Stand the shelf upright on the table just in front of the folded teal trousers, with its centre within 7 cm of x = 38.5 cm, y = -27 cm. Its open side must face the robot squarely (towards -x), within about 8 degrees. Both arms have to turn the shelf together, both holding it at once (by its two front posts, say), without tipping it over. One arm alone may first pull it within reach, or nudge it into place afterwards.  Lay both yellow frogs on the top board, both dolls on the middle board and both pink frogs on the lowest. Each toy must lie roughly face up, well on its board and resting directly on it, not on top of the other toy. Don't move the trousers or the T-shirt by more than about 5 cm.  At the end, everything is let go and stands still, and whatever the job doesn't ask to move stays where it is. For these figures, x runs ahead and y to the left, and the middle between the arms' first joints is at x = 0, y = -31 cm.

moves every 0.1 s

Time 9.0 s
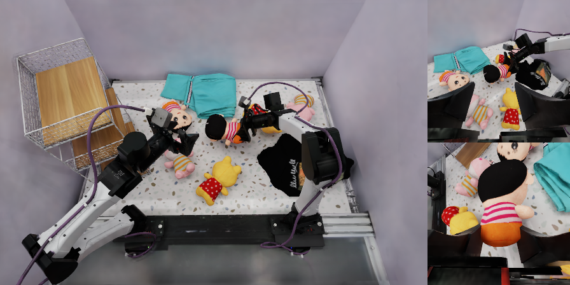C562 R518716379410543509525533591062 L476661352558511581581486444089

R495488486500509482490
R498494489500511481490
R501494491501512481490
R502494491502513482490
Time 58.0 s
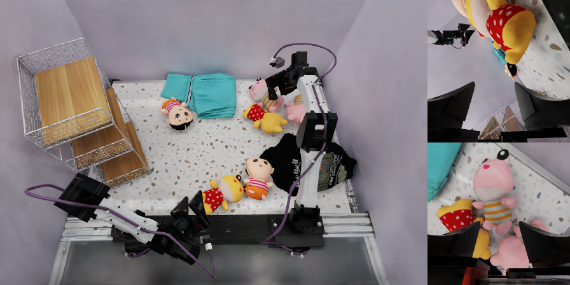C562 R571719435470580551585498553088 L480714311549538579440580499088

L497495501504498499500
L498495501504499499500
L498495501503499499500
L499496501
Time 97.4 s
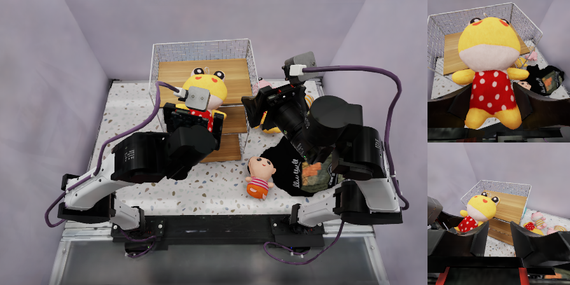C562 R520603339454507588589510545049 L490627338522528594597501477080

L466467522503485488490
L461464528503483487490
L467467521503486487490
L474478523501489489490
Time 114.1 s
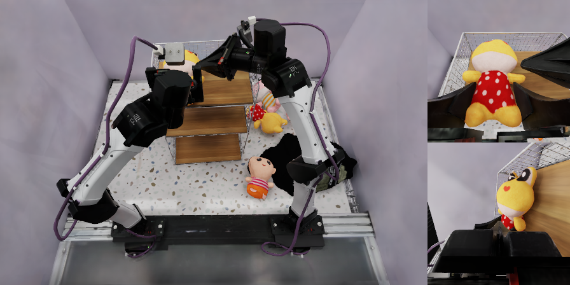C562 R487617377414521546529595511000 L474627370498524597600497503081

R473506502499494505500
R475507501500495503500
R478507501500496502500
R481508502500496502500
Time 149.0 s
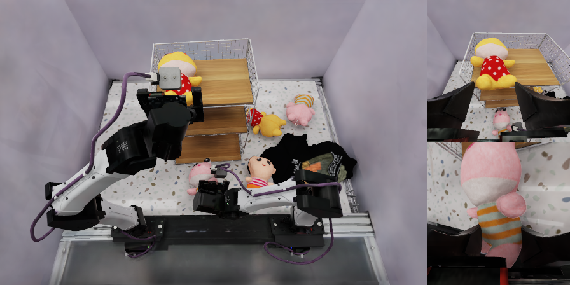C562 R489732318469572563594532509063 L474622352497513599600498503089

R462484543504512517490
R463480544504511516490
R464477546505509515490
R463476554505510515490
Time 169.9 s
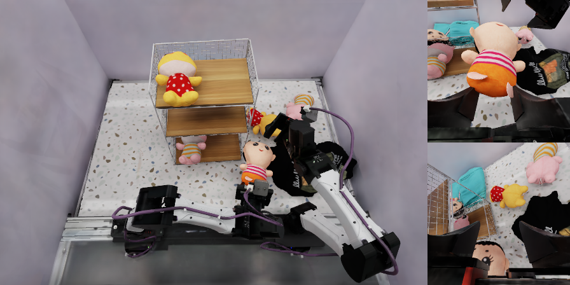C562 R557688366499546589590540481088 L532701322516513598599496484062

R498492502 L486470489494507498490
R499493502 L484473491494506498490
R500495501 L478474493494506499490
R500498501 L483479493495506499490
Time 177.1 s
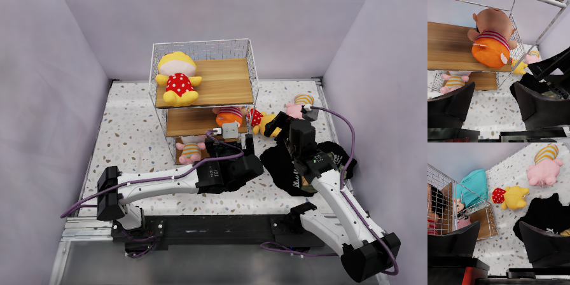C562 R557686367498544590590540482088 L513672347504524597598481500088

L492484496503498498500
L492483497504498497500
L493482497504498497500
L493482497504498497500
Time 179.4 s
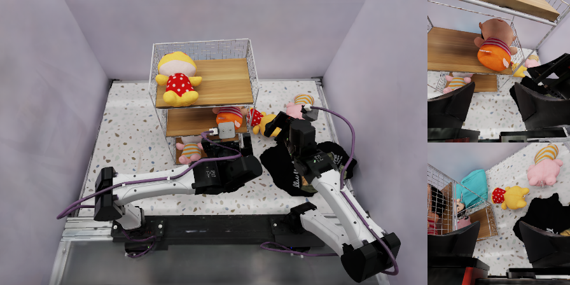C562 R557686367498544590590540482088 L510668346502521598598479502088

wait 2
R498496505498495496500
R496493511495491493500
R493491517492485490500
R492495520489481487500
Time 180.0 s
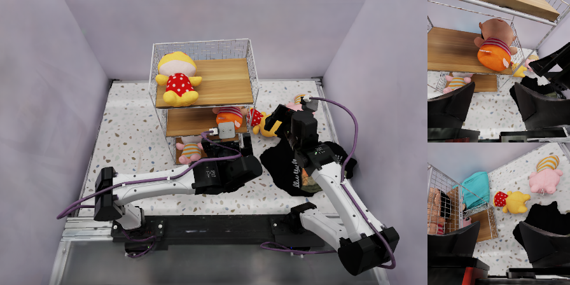C562 R556681371497544590592537485088 L510668346502521598598479502088

R492505519485478486500
R493511518484476485500
R495512518484475486500
R497516519485474486500
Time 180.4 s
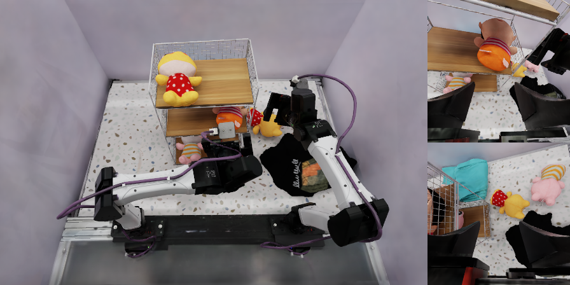C562 R556681382488557581598520500088 L510668346502521598598479502088

R498523520484473486500
R500528519484473486500
R500530519484473487500
R500531518485473488500
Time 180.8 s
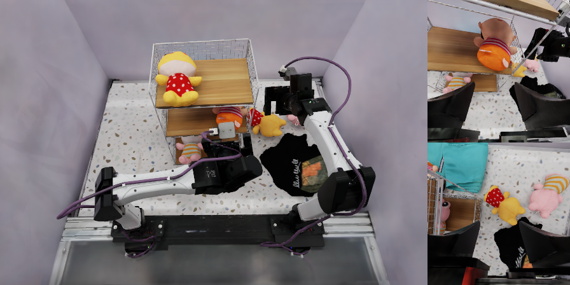C562 R557687392482568571598509517088 L511668346502521598598479502088

R499531516485472489500
R498533513486472490500
R496533510486472490500
R495533508486472491500
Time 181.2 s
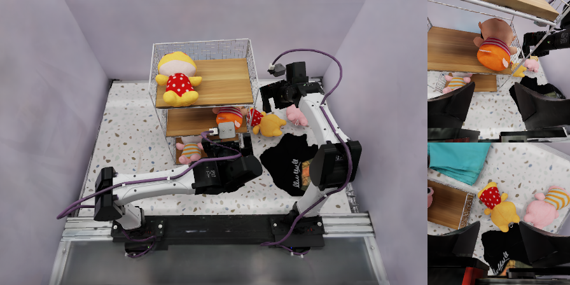C562 R558697402476579556591499541088 L511668346502521598598479502088

R491531506487471491500
R489531504487471492500
R486531500488471493500
R483530497488471494500
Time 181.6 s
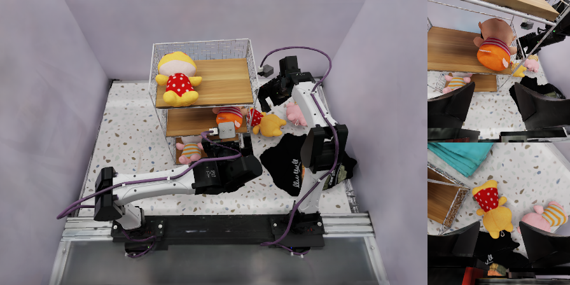C562 R557705409473586544578493562088 L511668346502521598598479502088

R477531494488470494500
R471529492489470495500
R475523489490476497500
R479522486491482499500
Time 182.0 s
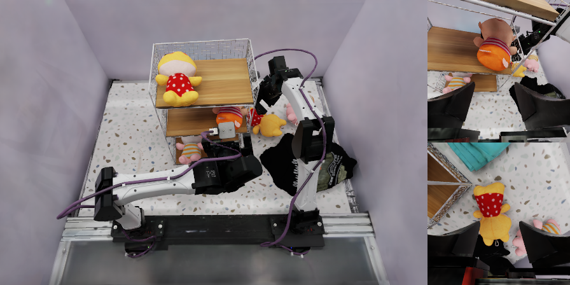C562 R551713412470590532561492579088 L511668346502521598598479502088

R484519485492487500500
R486518487493490501500
R485518488493491502500
R485518488493492502500
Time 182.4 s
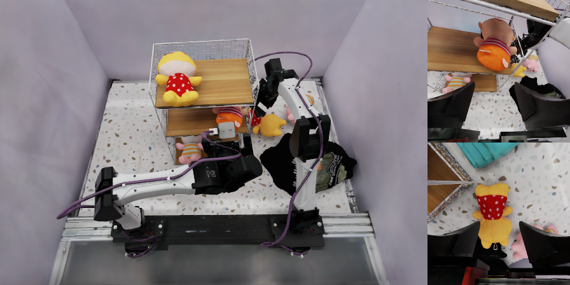C562 R550716411470591529555491583088 L511668346502521598598479502088

R485516489493493502500
R486514490494494503500
R485513490495494503500
R486512490495494503500
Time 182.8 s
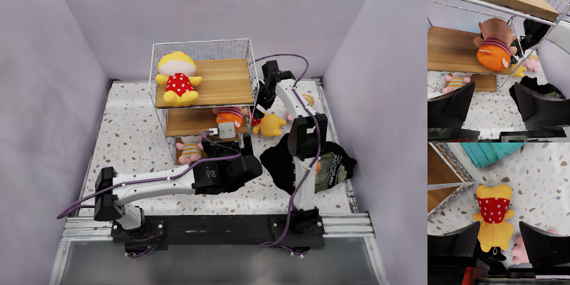C562 R549720411470592526551492586088 L511668346502521598598479502088

R486511490495495503500
R488511489494496503500
R489510489494497503500
R490508489494497503500
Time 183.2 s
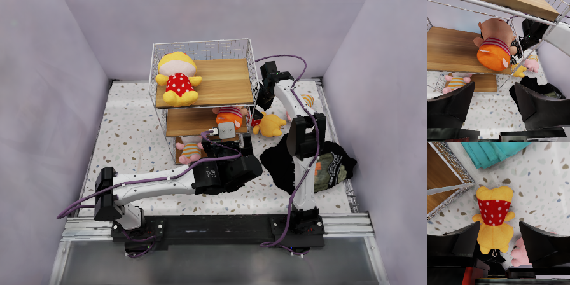C562 R548721412470592525549492587088 L511668346502521598598479502088

R490506489495497503500
R490505489495497503500
R491504489495498503500
R494504490495498502500
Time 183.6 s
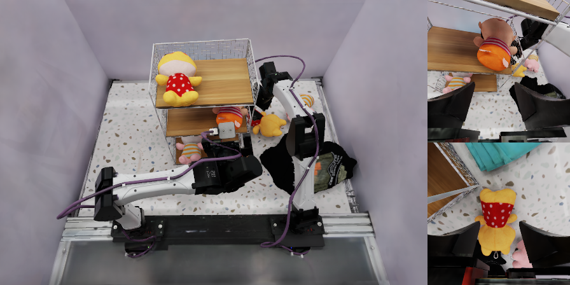C562 R545721411468592523548495588088 L511668346502521598598479502088

R498504492496499501500
R501503495
R501500498
hold
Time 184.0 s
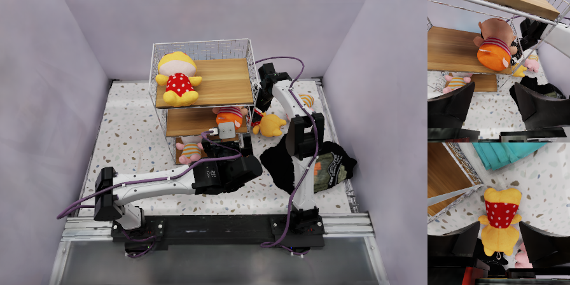C562 R545722409467592520547498588088 L511668346502521598598479502088

hold
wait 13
R500512503501503497500
R500524505501505495500
R500525505501504495500
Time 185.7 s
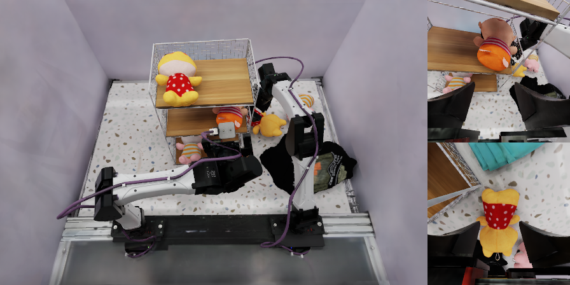C562 R545724410468592522548495588088 L511668346502521598598479502088

R499532502499504496500
R498534501498503497500
R499536500498503497500
R499535499497503498500
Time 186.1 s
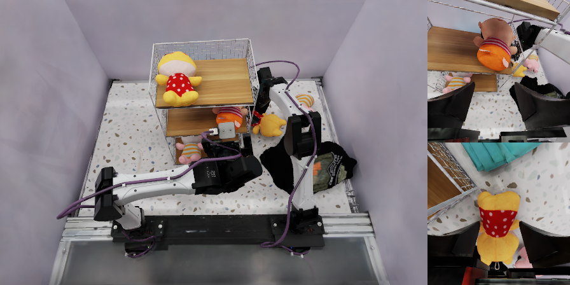C562 R545730411470593523549494587088 L511668346502521598598479502088

R499531499498502498500
R498526499498502498500
R499524498498502498500
R499521497498502499500
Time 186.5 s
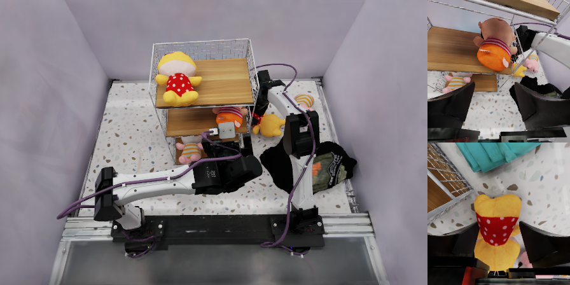C562 R544734412471593524549493587088 L511668346502521598598479502088

R499522495497502499500
R499523495497502499500
R499521495497502499500
R499521495497502499500
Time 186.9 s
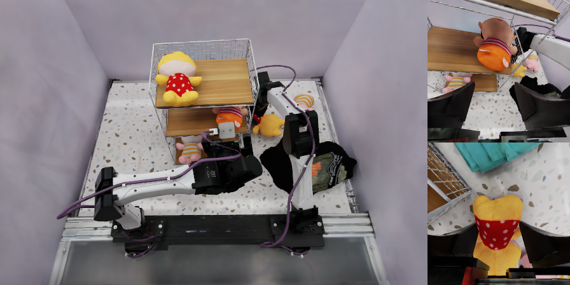C562 R544736412471593523549493587088 L511668346502521598598479502088

R499519496497502499500
R499518496497502499460
R499517496497502499460
R500515498498502499460
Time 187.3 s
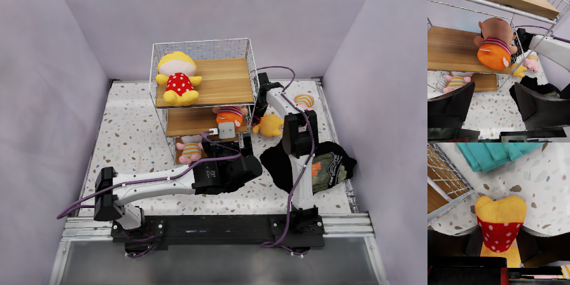C562 R544737412471593522548494587063 L511668346502521598598479502088

R500514498499502499460
R501514498498502499460
R500513498498502499460
R500512497
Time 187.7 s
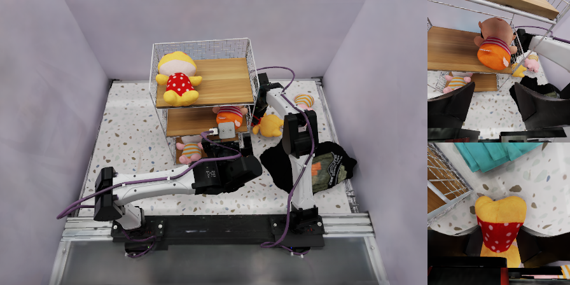C562 R544738412471593523549494587063 L511668346502521598598479502088

R500511497
R500511497
R500510497
R500510497
R500510497
R500510497
R500510497
R501497496 L487488501497504499500
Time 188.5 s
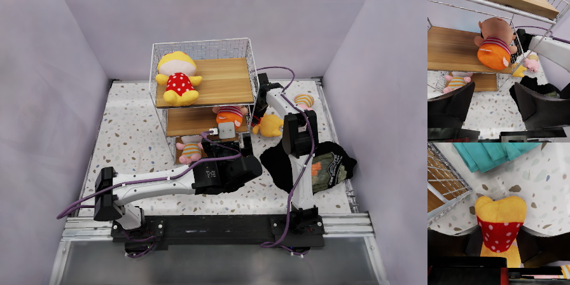C562 R544738412471593523550494587063 L511668346502521598598479502088

R501483495 L475475503494507499500
R509465489497501498490 L459460505493510497500
R516447484496502498490 L449450507493511496500
R525443477494502498490 L453458505495511498500
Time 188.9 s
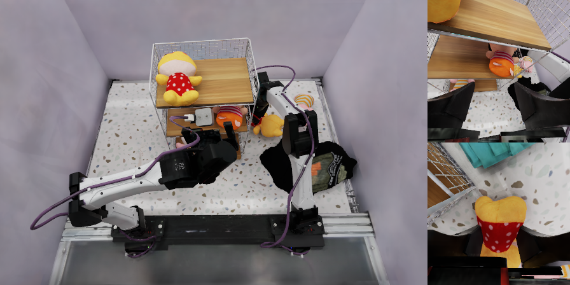C562 R545735410473594519550497586063 L497654347511525596595470497088

R532441473495503498490 L463470501496513502500
R538441468495503498490 L474478499497513504500
R532446473498502499490 L486488500497512505500
R529449469498501499490 L496494500498508505500
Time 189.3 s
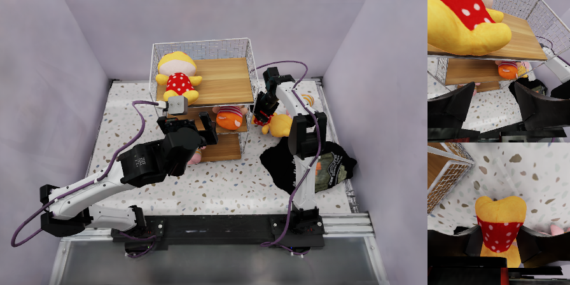C562 R553727405475596515555501584063 L487646347519526595594468490088

R528455463497500498490 L503497500499506504500
R530460456494499498490 L506498501499504503500
R525464461495499498490 L506497502500503502500
R525463460496499499490 L505497502
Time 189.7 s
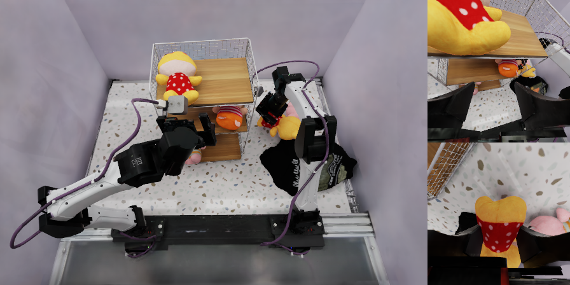C562 R561720397477597511557504582063 L486646347522528594595470487088

R524464456496498499490 L505496502
R524463449495498499490 L504496503
R519465457497498499490 L503496503
R516466455498497499490 L502497502
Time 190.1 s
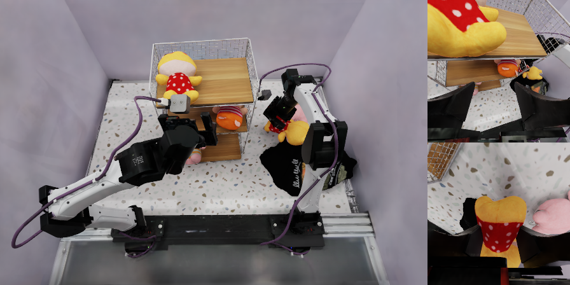C562 R567715387478597508559507581063 L487646347523528593595472485088

R514468452498496499490 L501497501
R514469445497496499490 L501497500
R513470454498496499490
R510471453499496499490
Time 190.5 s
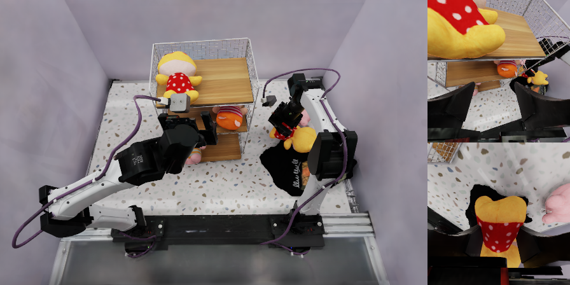C562 R570711377479598505558508581063 L488646347523528593595471485088

R506475451499495499490
R504478442498494498490
R504478452499494499490
R501479452501493498490
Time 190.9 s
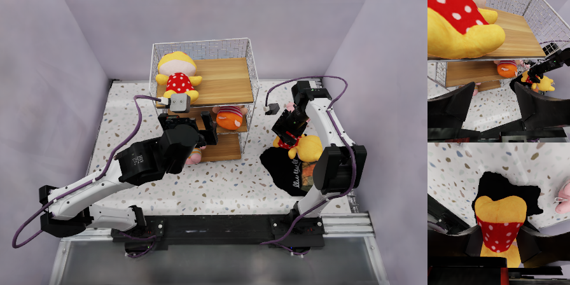C562 R571707364480598505556508583063 L488646347523528593595471485088

R496483451502491498490
R493487444502490498490
R493486455503490499490
R488488460507489499490
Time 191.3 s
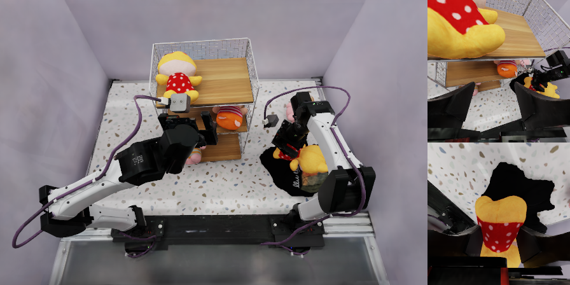C562 R569705351480598506550504586063 L488646347523528593595471485088

R483494461509487498490
R479499458509485498490
R472497467513485500490
R467497479516487502490
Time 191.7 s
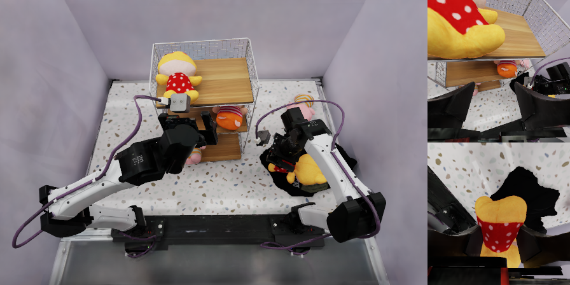C562 R563706341480597511537497593063 L488646347523528593595471485088

R468499487514489502490
R465499495512492504490
R463497501511495505490
R459497503511496506490
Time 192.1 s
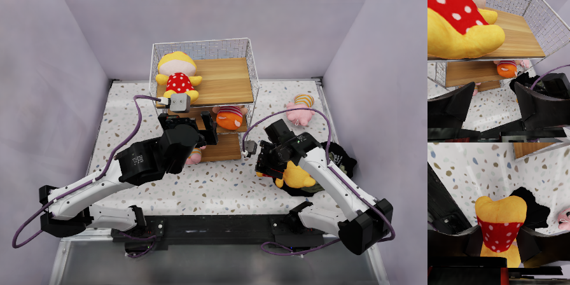C562 R549707337474595519523487596063 L488646347523528593595471485088

R468496502509497505490
R468496503507499506490
R466498505506501506490
R458500504505500506490
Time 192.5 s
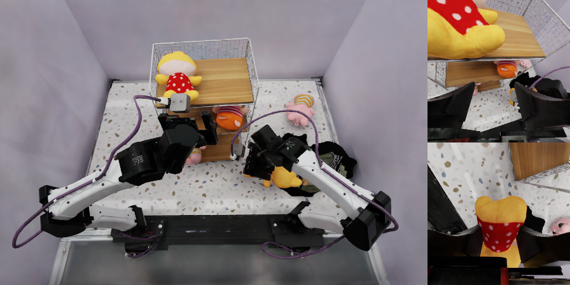C562 R538708337469592523520483596062 L488645347523528593595471485088

R466500503504500505490
R466501503504502505490
R465501504504503506490
R458504503503502506490
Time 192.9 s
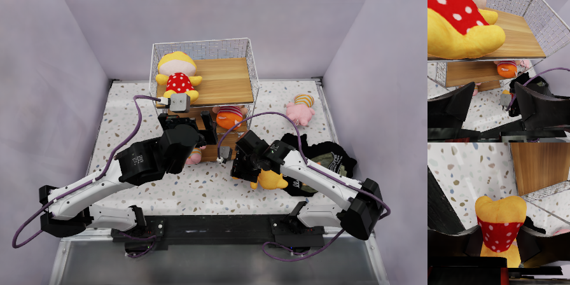C562 R526712336466591523519483597062 L488645347523527593595471485088

R466502503503502506490
R467505504503503506490
R466506505503504506490
R463512504502503505490
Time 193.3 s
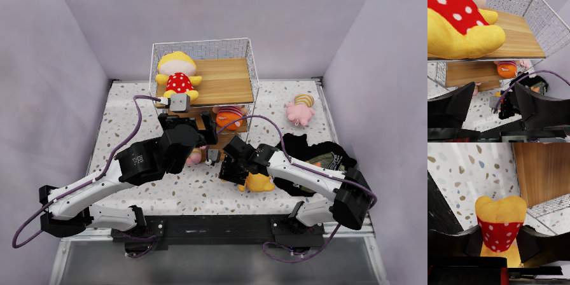C562 R517716336464590523521484596062 L488645347523527593595471485088

R467522503501503504490
R474522505502503504490
R481518505503503505490
R488516505504502504490
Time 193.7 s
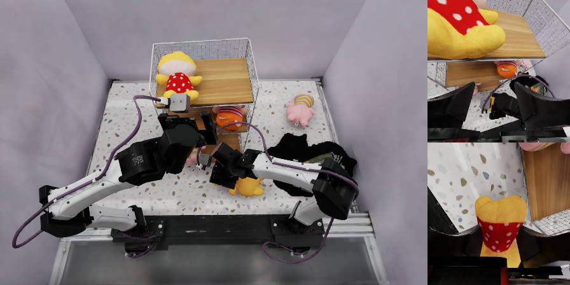C562 R509727335464591522523486596062 L488645347523527593595471485088

R491512505504502504490
R494510505504501503490
R495507505503500503490
R496502505503500503490
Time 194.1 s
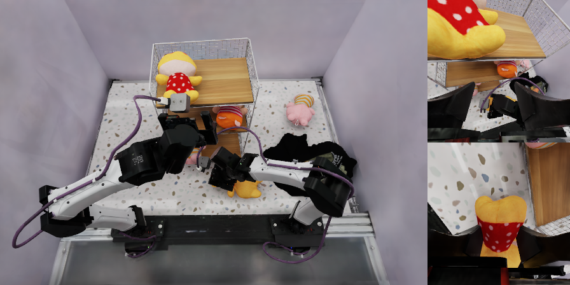C562 R508732335463590523524486596062 L488645347523527593595471485088

R497500504503500503490
R497500504503500502490
R498502503503500502490
R499503503
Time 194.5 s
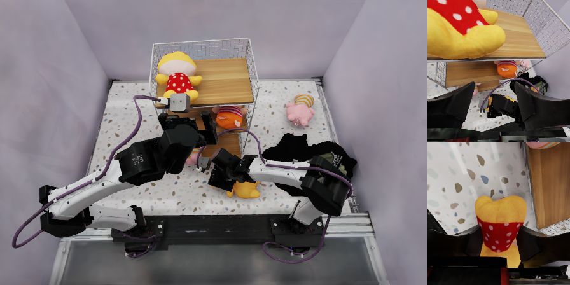C562 R508735335462590523525485596062 L488645347523527593595471485088

R499504503
R499501503
R499499503
R500498502
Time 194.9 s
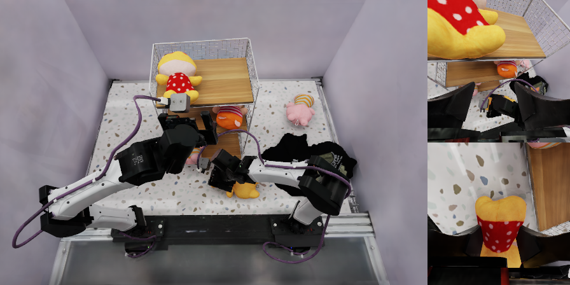C562 R507736336461589524525485596062 L488645347523527593595471485088

R501497502
R501497501
R501497501
R501497501
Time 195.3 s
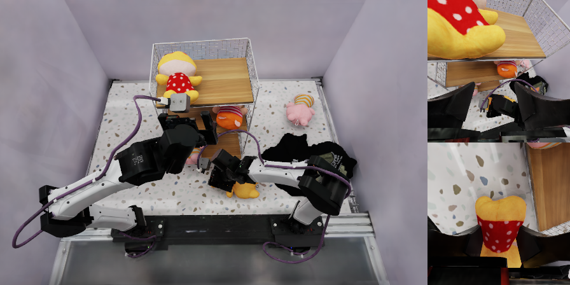C562 R507736336461589524525485596062 L488645347523527593595471485088

R501496501
R501496501
R501496501
R501497500
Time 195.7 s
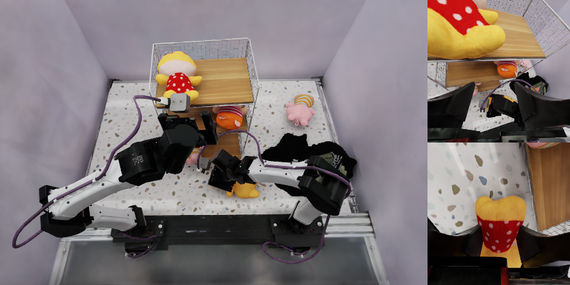C562 R507736336461589525525484595062 L488645347523527593595471485088

R500497500
R500497500
R500497500
R500498500
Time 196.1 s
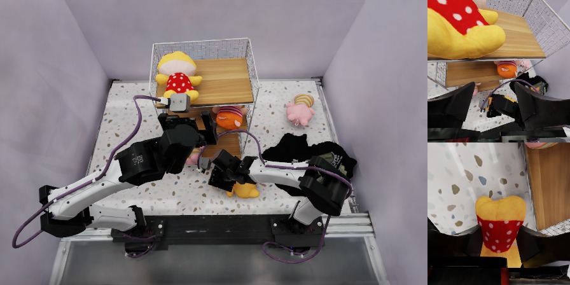C562 R507736336461588526525483595062 L488645347523527593595471485088

hold
hold
hold
hold
R499500499499500500527
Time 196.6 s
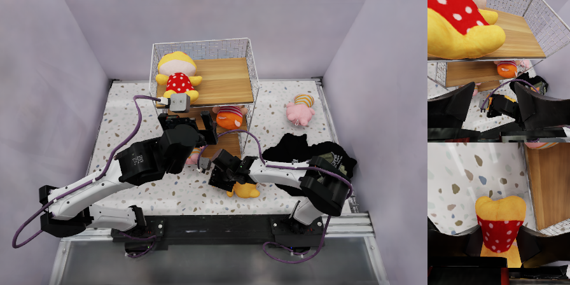C562 R508736336461589526525483595063 L488645347523527593595471485088

R499500500499500500527
R499500500499500500525
hold
R498499500
